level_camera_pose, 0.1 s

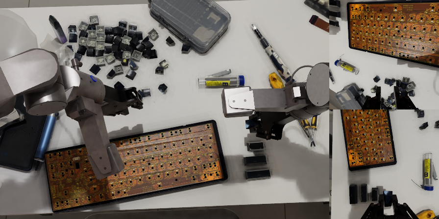R 176 1005 242, -35 94 -2, -4 0 100, 16. L -65 985 271, 42 90 9, -87 43 -25, 24. Camera 1084, 0 97 26, 100 0 0
R544751311465594498496500600016 L484746318542590509413543475024

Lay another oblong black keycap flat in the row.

R546756310489599499495501600002 L481750321520598505406521473024
